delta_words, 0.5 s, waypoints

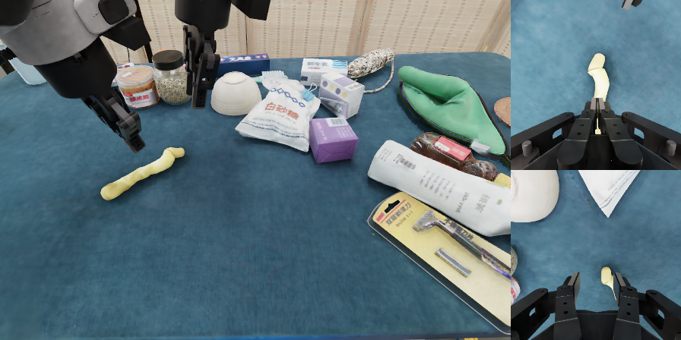R -106 235 413, -24 97 -11, 36 -1 -93, 40. L -196 265 326, 11 99 13, 75 0 -67, 1. Camera 344, -2 72 70, 100 3 0

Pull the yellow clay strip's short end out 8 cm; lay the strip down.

R close 1 L left 9 up 4 near 9 tipaway 0 open 39
